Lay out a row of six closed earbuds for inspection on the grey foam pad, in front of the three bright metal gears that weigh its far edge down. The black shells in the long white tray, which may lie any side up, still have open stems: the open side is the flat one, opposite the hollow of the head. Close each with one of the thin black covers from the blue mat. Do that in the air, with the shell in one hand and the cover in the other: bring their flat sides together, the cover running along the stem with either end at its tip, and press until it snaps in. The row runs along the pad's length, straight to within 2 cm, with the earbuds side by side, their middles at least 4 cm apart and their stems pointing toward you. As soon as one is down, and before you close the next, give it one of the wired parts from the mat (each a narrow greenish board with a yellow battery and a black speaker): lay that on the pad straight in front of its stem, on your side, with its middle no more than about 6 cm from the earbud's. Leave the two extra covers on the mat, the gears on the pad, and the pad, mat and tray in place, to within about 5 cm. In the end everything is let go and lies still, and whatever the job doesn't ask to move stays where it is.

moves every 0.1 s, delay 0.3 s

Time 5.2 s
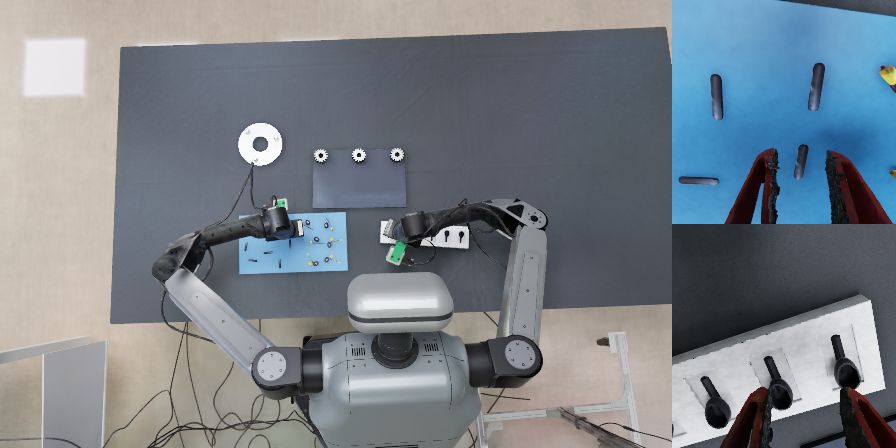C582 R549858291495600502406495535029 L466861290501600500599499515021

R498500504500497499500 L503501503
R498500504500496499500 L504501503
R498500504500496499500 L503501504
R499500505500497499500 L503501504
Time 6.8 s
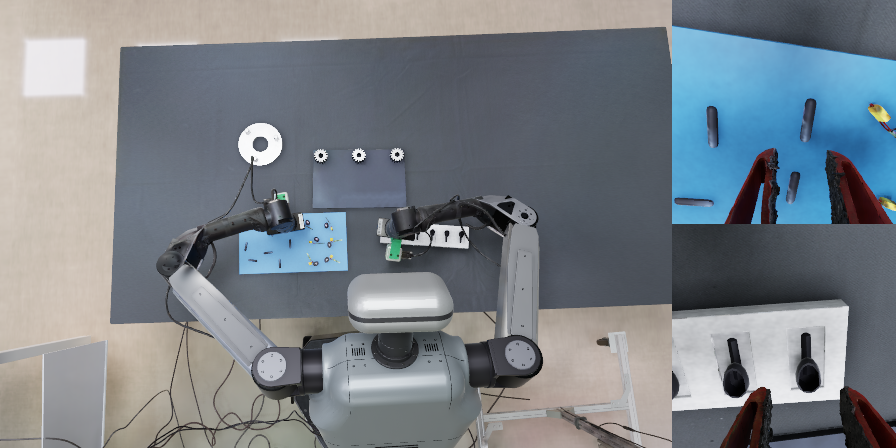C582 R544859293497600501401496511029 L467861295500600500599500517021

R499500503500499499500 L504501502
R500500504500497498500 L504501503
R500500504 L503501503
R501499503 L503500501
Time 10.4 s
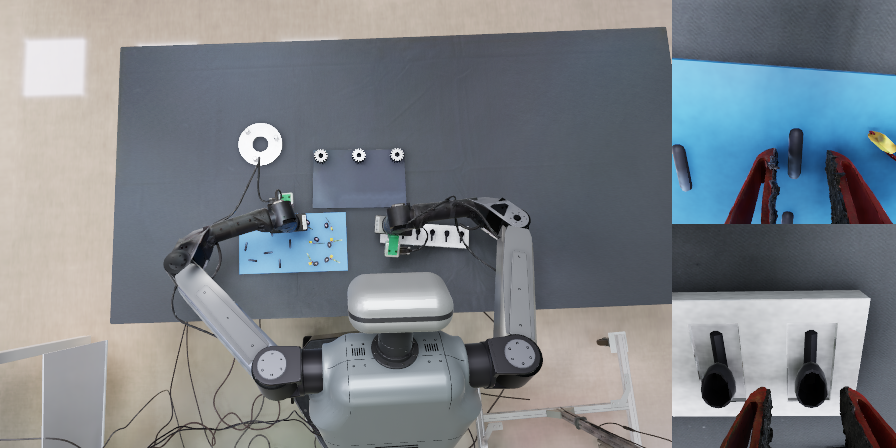C582 R544865297500600501400500508029 L468868296500600501600500509021

R499505498 L499505499
R498504497 L499505499
R498503497 L498505499
R498503498 L499505499
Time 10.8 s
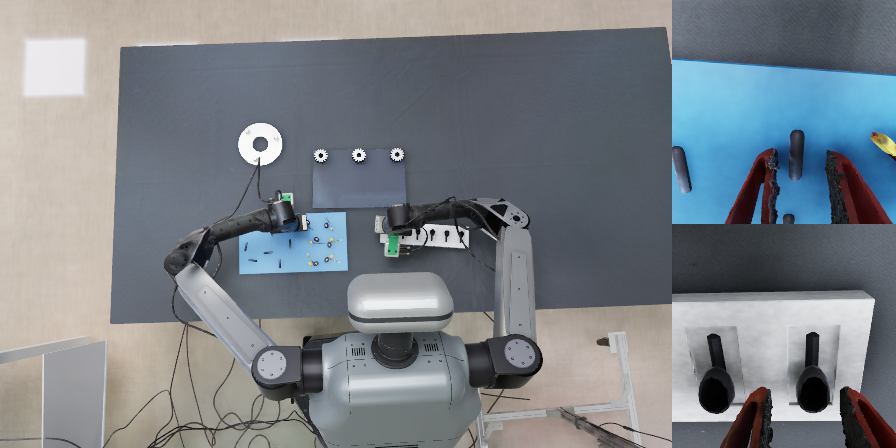C582 R544867296501600501400500508029 L468869296500600501600500509021

R498503498 L499505499
R498502498 L498505499
R499501498 L498505499
L498505499
L499505499
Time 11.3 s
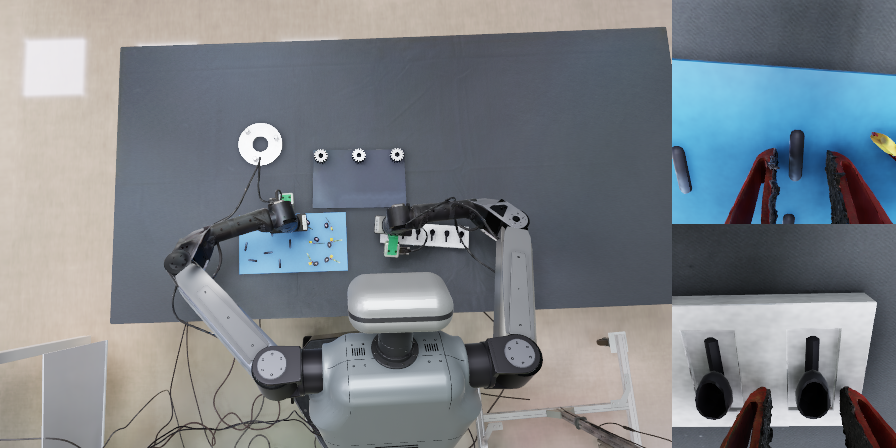C582 R544867296500600501400500508029 L468869296500600501600500509021

L499505499
L498505499
L498505499
L498505499
L498505499
L498505499
R500500500500500500495 L499504499499500500495
R500501500500500500495 L500503499499500500495
R500500500500500500490 L500501499500499500491
R500500500500500500490 L501501499500500500491
R500500500500500500490 L501501498500500500493
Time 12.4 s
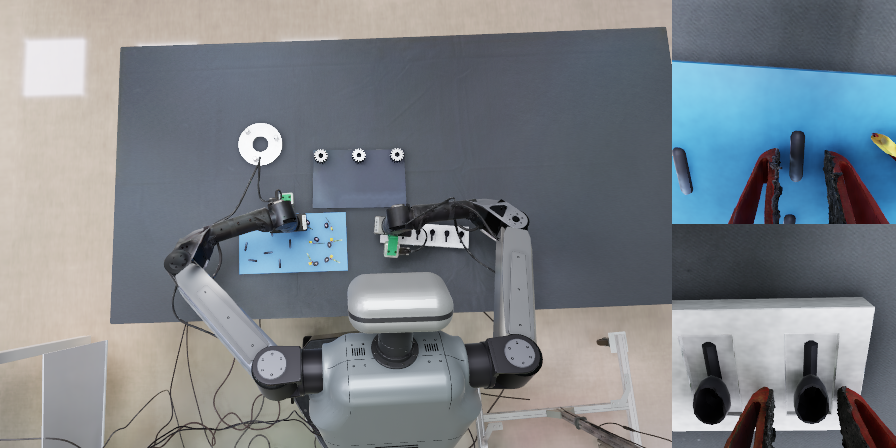C582 R544867296500600501400500508025 L468869296500600501600500509018

R500500500500500500492 L500501498500500500495
R500500500500500500494 L500502499499500500495
R500500500500500500494 L500502499499500500495
R500500500500500500495
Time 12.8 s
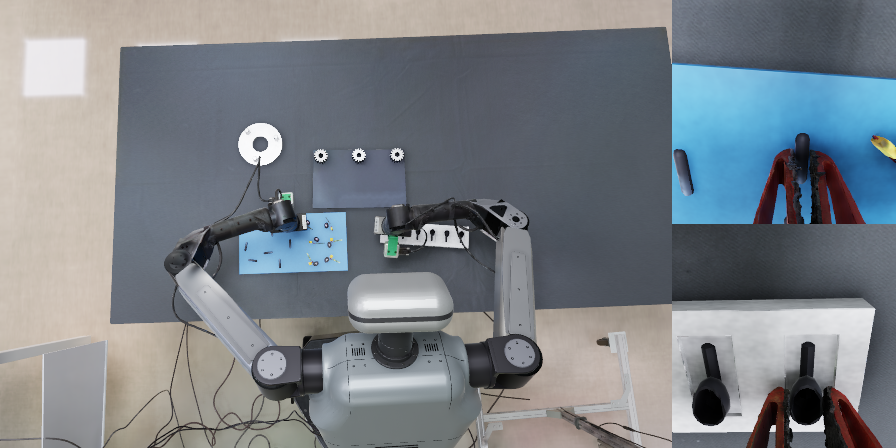C582 R544867296500600501400500508014 L468869296500600501600500509005

R500500500500500500505
L501501499500500500505
L501501499
L501501498
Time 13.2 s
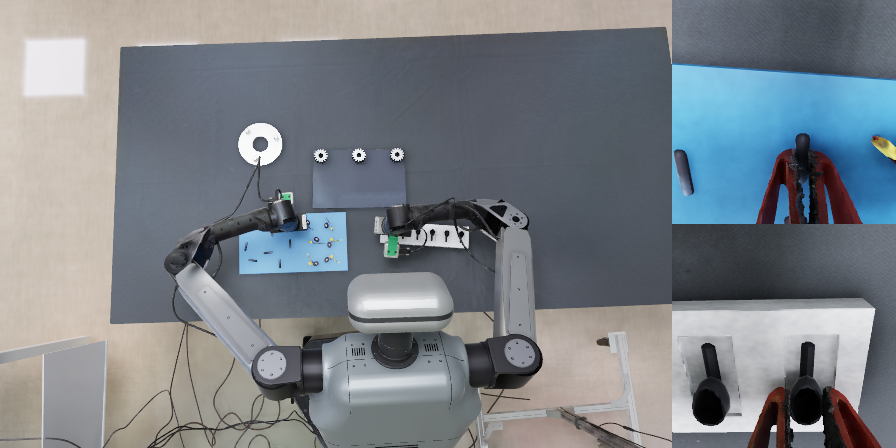C582 R544867296500600501400500508013 L468869296500600501600500509005

L501501498
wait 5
R499494500500500500490 L500495499500500500490
R499489500 L501489500
R497487502501503503490 L502486502500504496496
R495486504501505506490 L503483506501507493496
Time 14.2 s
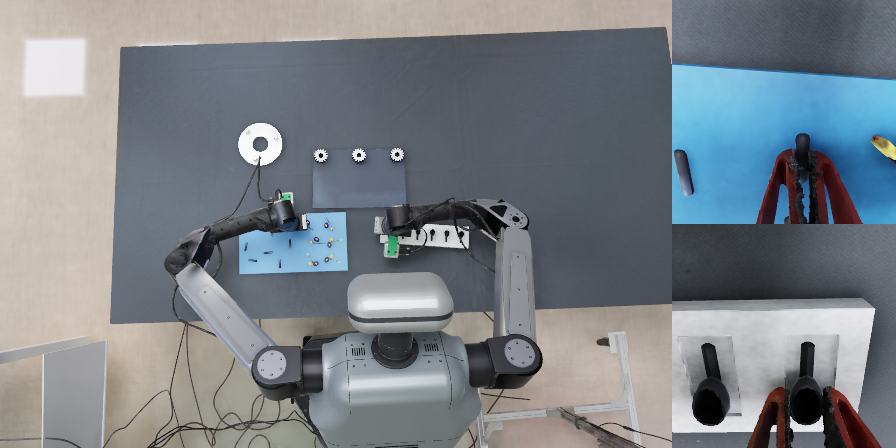C582 R544867296500600501400500508013 L468869296500600501600500509005

R495488504499509510490 L502481510503509490496
R497490505499512512490 L500482510504511488496
R499491506499513513490 L500483510505512487496
R498492506498512513490 L500484509505511488496
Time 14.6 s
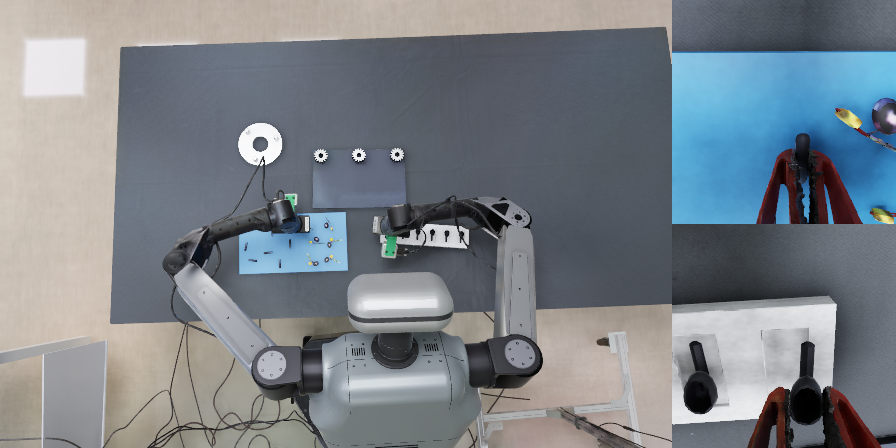C582 R540863295491600500402491515013 L473866295510599499599490498005

R498493507497512513490 L501486510505510488496
R497493507496513513490 L502487511506511487496
R497493506496512513490 L502487511507510487496
R496494505495512513490 L501488510507509488496
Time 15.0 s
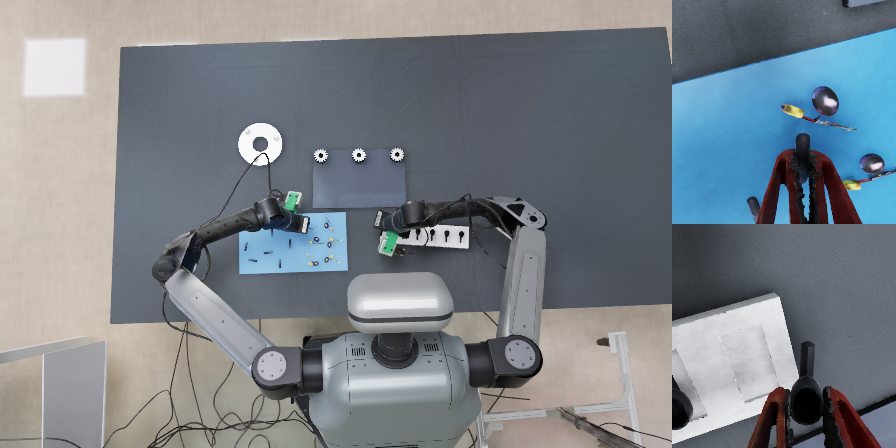C582 R537860297471596499409473532013 L477862296530595500593471476005

R496495504494512512490 L502490510507509488496
R496497504494511512490 L503491509507509488496
R496498504493511513490 L503492508508509488496
R496498504492511513490 L503492509508509488496
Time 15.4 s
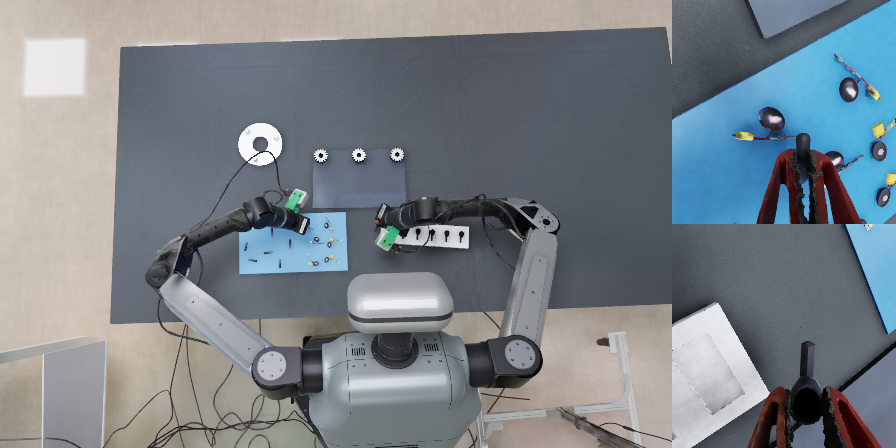C582 R533856299451587499425458551013 L482858298551586502577455454005

R497499506491511512490 L503492509509508488496
R497499506491511512490 L504492509509507487496
R496499506490511512490 L504492508509507487496
R496499506490510512490 L503492508510507488496
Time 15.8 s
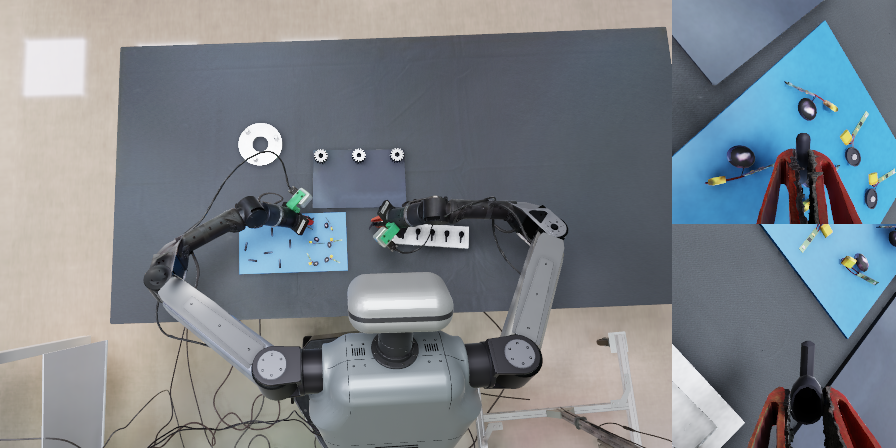C582 R529854300434575498442451565013 L486855299567574502558449437005

R496499506490509512490 L504492508511507488496
R496500505489509512490 L505492509511506488496
R496500506489508512490 L506493509511505488496
R495500506489508512490 L507492508511505487496
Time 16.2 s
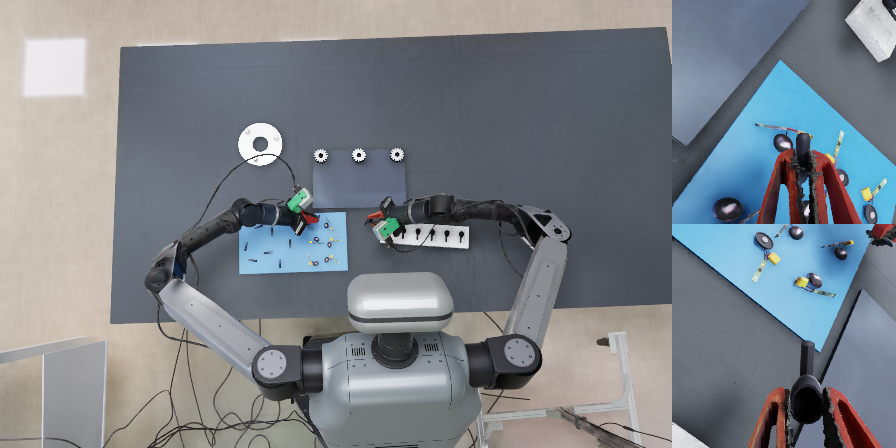C582 R526853301422563497458453577013 L490853301579561502541451423005

R495499506488508512490 L508492507511505487496
R494499505487507513490 L508493508512505487496
R494500506487506513490 L509493508512504487496
R493500505488505511490 L509493508511503488496
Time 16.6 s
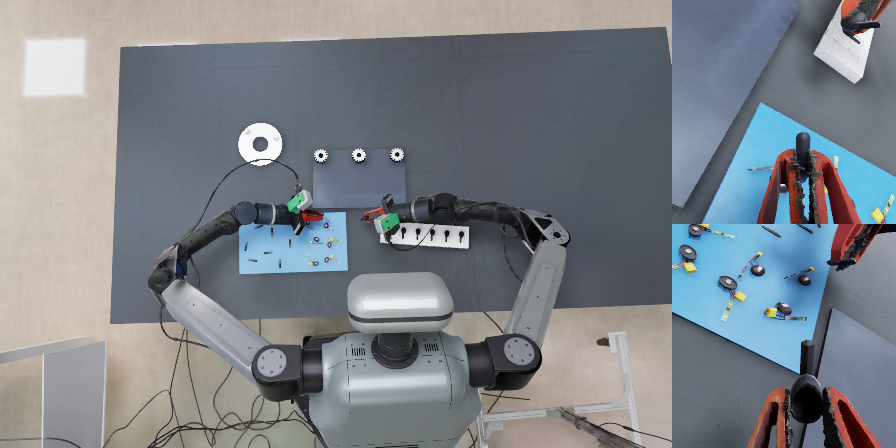C582 R523851303412547496475460588013 L493851302589545504524459412005

R494501502491503507490 L506494506507502493496
R495500502493502506490 L505494505506502494496
R495499503492503507490 L505492506509502491496
R495500502492503507490 L505493507509502491496
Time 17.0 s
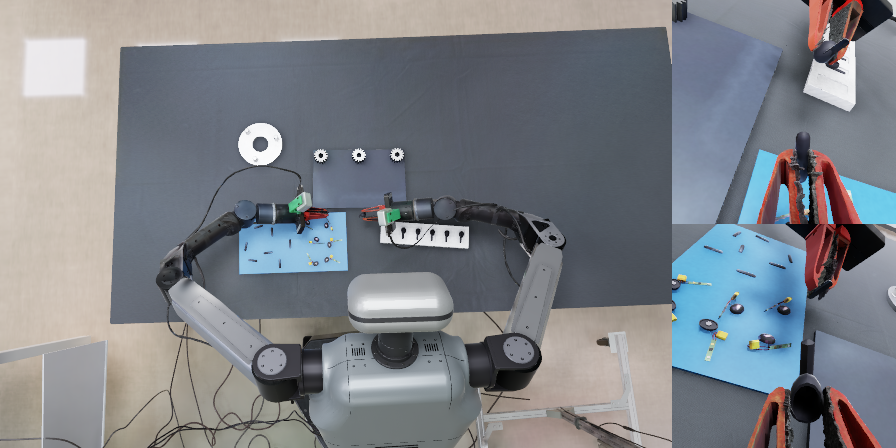C582 R521850304405532496486470594013 L497850304595530505514470406005

R496501501493501506490 L504495506507501494496
R496501500494501505490 L504494506506501495496
R496500501494501504490 L503493505505501495496
R496500500494500505490 L502494506505500495496
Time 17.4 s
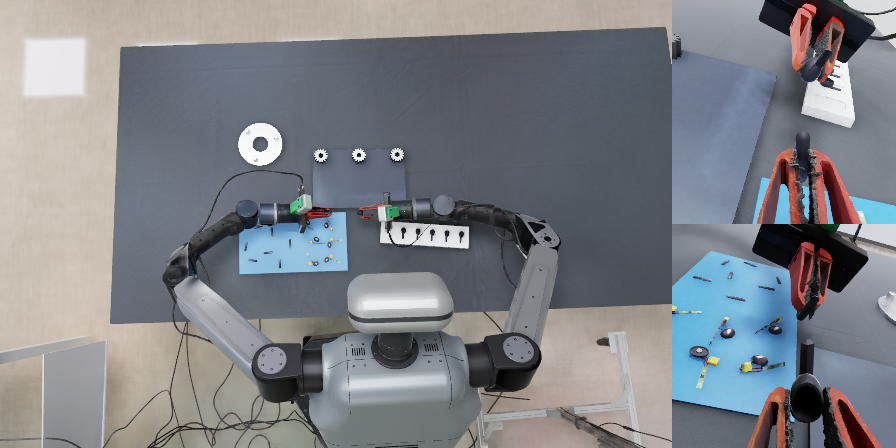C582 R519849305402522496491478597013 L500848305598519505508481402005

R496500501495501505490 L502494505505500496496
R496500501494501505490 L502495505505500496496
R496499500494500505490 L501494505505500496496
R496500501495500505490 L501494506505500496496
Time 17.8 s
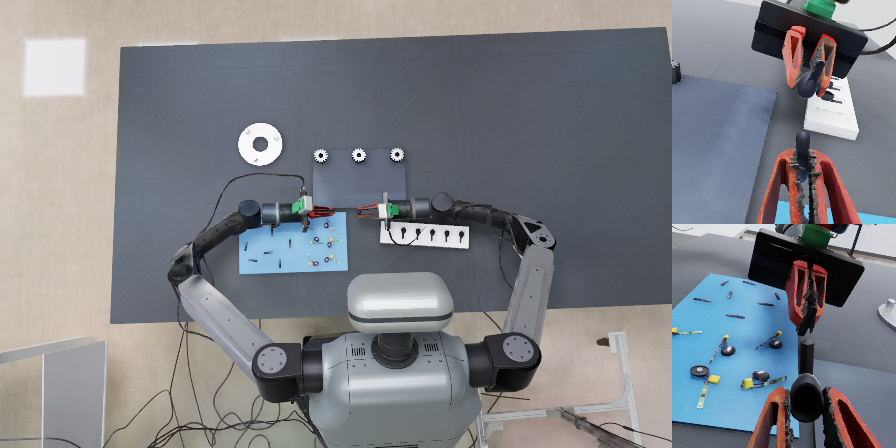C582 R518849306401514496494486599013 L502848305599512505506488401005

R496500500495500505490 L501494505505500496496
R496500500495500505490 L502494506505500496496
R497500500497500503490 L501495505504500497496
R497500500496500503490 L500495505503500497496
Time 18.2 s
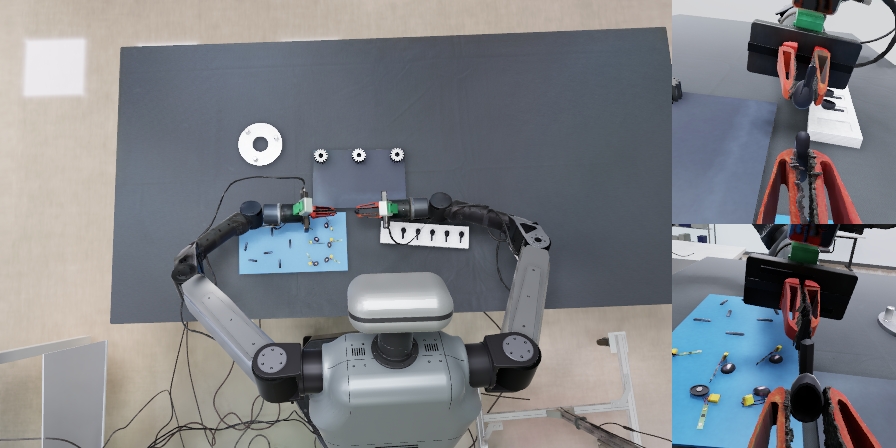C582 R517848306400508496495492600013 L503847305600507505505493400005

R497500501495500504490 L500494505504500497496
R497501501497500503490 L500495506504500498496
R496500500 L500494506503500498496
R497499500499500501490 L501494505503499498496
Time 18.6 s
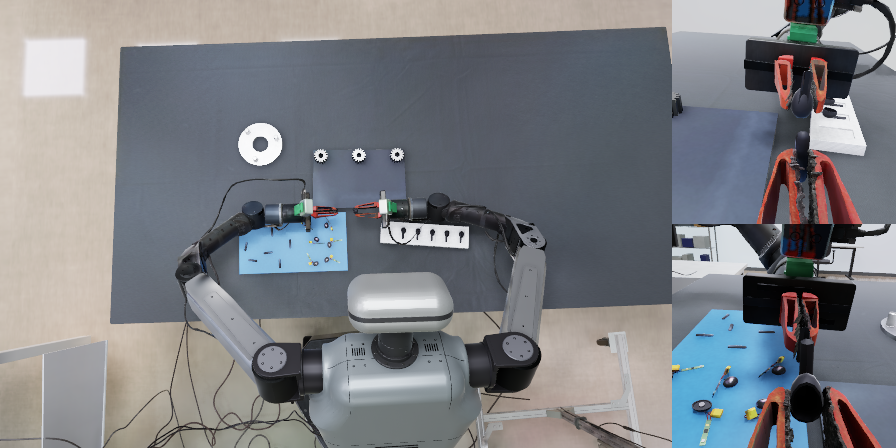C582 R516848307400502495495497600013 L504847305600502504504497400005

R498500500 L500494505
R498500500 L500495505
R497500500 L501494505
R497500500 L501494505
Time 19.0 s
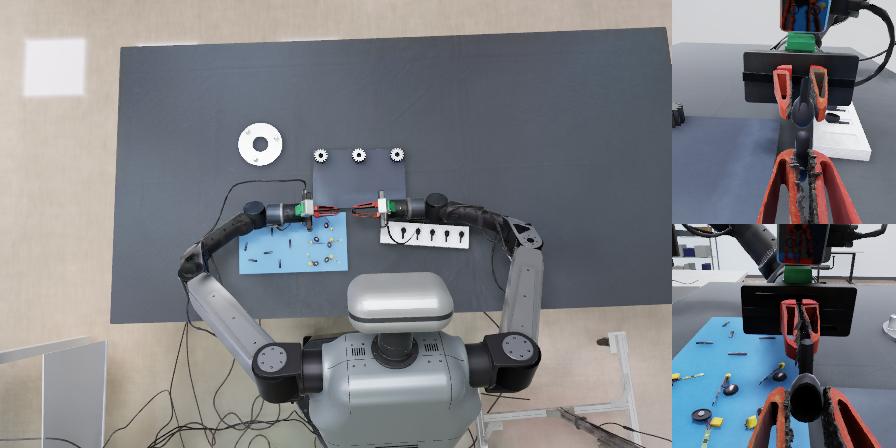C582 R515848307400501495495498600013 L505847305600500504504499400005

R497500501 L500494505
R497500501 L501494505
R498500501 L500494505
L499494505
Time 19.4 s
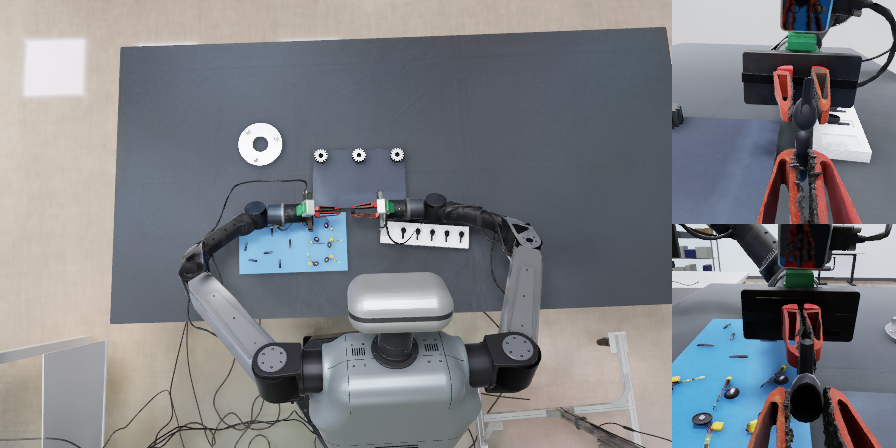C582 R514848306400500495495498600013 L506847306600500504504499400005

L499494505
L499494505
L499495504
L498495504
L499497503
